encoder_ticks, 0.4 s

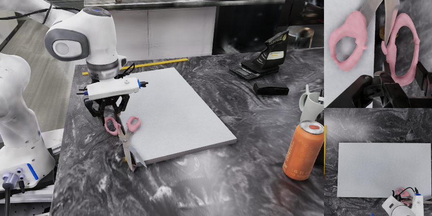R joints -12 -44 -4 -170 -2 125 -106, 275 -77 33, -1 2 -100, -100 -2 1, 37. Camera 192 -803 553, 28 78 -55, 94 -34 0
1907,1550,1998,118,2029,3475,837,37

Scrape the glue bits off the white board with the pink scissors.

1911,1542,1996,115,2031,3473,836,0
